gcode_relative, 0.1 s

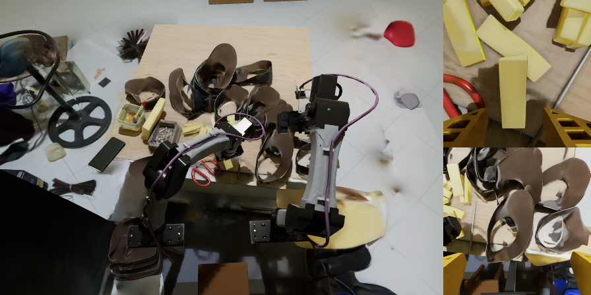R 276 -275 297, 46 1 -89, -2 -100 -2, 93. L 300 -49 57, 25 6 -97, 32 -95 2, 46. Camera -145 -29 963, 47 0 -88, -4 -100 -2

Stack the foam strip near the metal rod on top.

T2 G91 G1 X0.3 Y0.0 Z-3.1 A-0.3 B-0.1 C0.0 S46.5
